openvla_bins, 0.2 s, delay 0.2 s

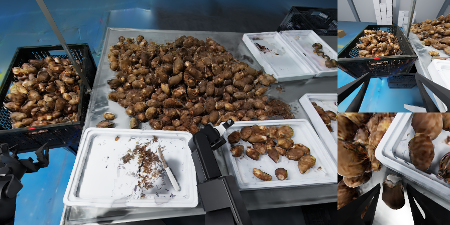R 212 114 773, 35 17 92, 54 77 -35, 60. L -505 127 608, -11 -59 80, 99 -5 10, 99. Camera 714, 8 -54 -84

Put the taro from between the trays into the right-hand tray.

128 128 128 128 128 127 112 128 128 128 128 128 128 253
